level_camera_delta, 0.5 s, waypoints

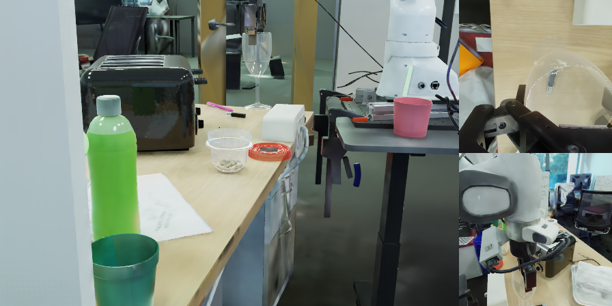R 74 137 1462, 3 100 -2, -28 -1 -96, 81. Camera 344, 0 29 96, 100 0 0

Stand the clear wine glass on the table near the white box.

R564497513501514504460
